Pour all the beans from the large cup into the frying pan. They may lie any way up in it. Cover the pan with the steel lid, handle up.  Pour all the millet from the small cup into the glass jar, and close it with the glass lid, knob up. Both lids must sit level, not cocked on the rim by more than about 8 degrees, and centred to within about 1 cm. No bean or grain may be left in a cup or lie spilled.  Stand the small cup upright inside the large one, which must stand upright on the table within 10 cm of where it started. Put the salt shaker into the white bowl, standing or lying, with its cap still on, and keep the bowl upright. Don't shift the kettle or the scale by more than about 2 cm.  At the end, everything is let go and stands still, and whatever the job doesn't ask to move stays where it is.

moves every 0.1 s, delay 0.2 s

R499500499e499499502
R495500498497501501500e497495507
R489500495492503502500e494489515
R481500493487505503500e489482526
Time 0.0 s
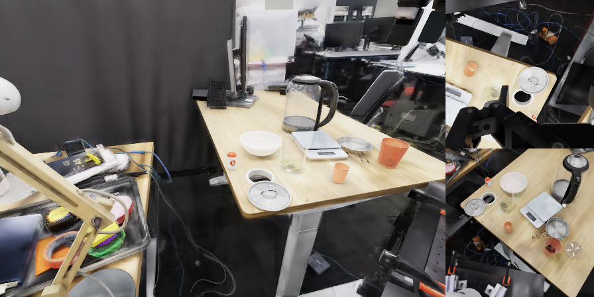C529 R565506326495599509416500446088e673437262

R472500491482508504500e482474537
R463500491477511504500e474468549
R456501493474514503500e464464558
R450504498471517501500e453463565
R445509504469520498500e442464571
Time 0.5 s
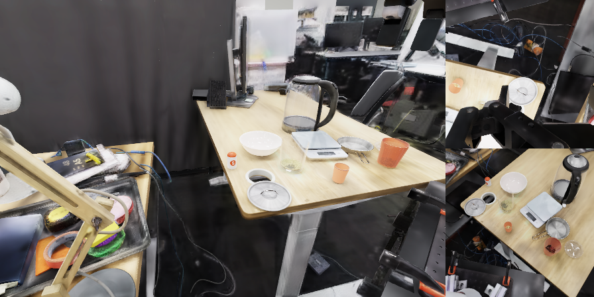C529 R560507323491599493412489453088e670433270

R441516511468524495500e431469574
R439525519469527491500e420475574
R438535528471530488500e411484571
R438547537474533485500e403494566
R441559546477535482500e396505559
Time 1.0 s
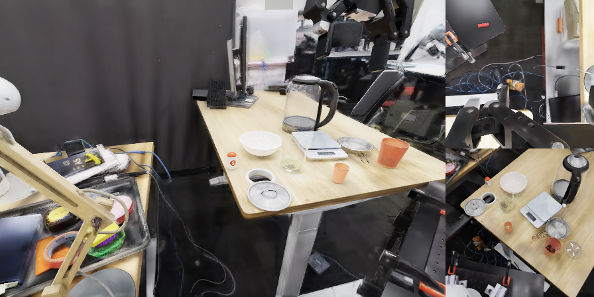C529 R544513324486591460404478485088e653423291

R446570554482536479500e392516551
R452578561486536477500e390526543
R459584568492536476500e391537533
R466587574498535475500e393546520
R472586578504534475500e397554509
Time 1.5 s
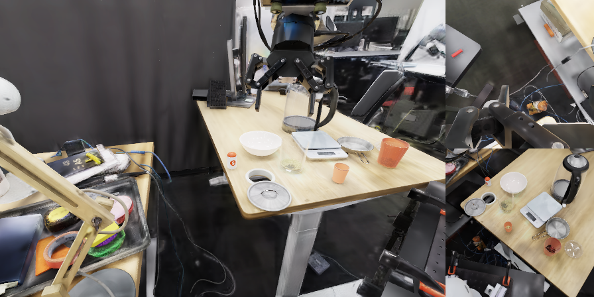C529 R528537340483581444405501531088e621424310

R478580581509531476500e403560499
R482571582514528478500e411565491
R484560582518525480500e420568484
R483548579520521482500e430569479
R481537574522518484500e439569476
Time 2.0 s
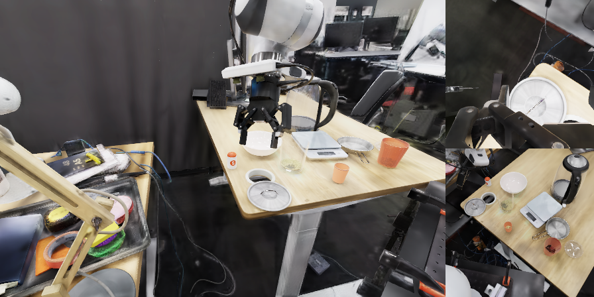C529 R524566367486588455429523567088e589441313

R478526568523515486500e448568475
R476517560523512489500e456565474
R474510552521509491500e464560475
R474505543519506493500e472554478
R476502535517504494500e478547482
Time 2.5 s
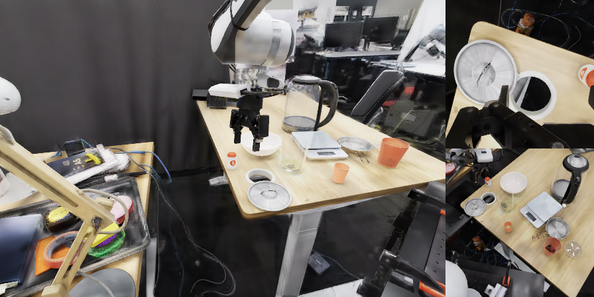C529 R519578390495598481449514585088e570461305

R479500527513503496500e484538487
R483499520510502498500e489528492
R488499514506502499500e493518497
R491498510503502500500
R493497508
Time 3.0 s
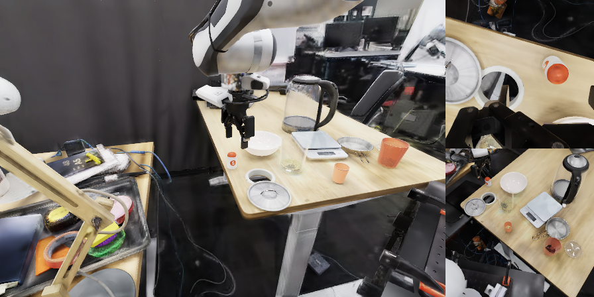C529 R513579399501600498452502588088e563474299

R493497506
R493497505
R493497505
R494498504
R496499503
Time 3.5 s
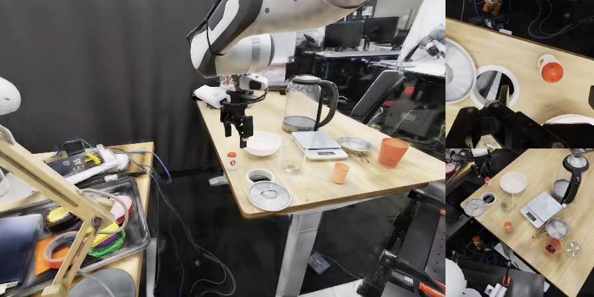C529 R513579400501600500453501588088e563476298

R498500502
hold
hold
R500500498
R500500497
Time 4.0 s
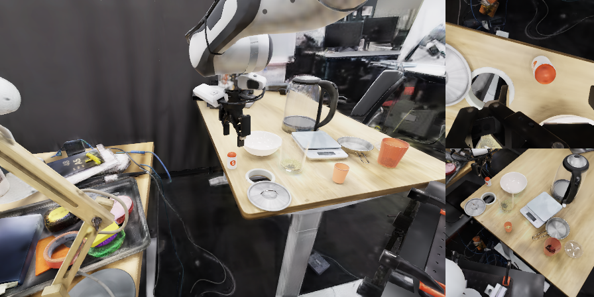C529 R511578402500600501454499589088e562476299

R500500497
R500500498
hold
hold
hold
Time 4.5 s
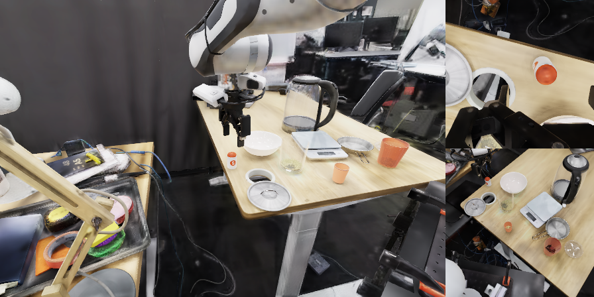C529 R511578401500600500453500589088e562477299

R499513501500500500473
R498524503500500500473
R498529504500500500476
R498532505501500500486
R498529506
R497524506
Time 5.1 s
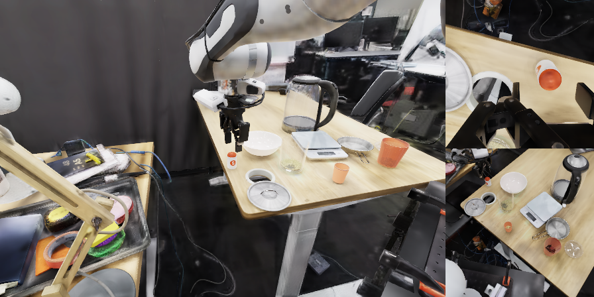C529 R511583401501600498454502589063e562479300

R496519506503499501500
R496513506503499501500
R496511506503499501500
R496510506503499502500
R496511506503499502500
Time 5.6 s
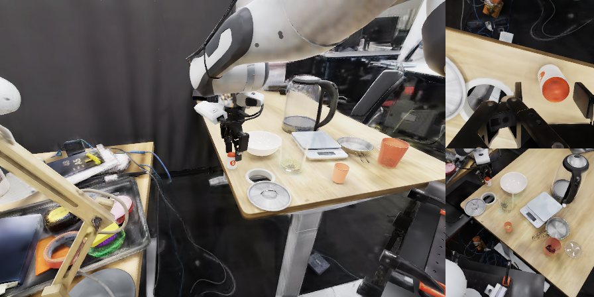C529 R512591401502600498454503589061e561483302

R497512505502499501500
R497513505
R497510506503499501500
R497507506503499502500
R497505506503499502500
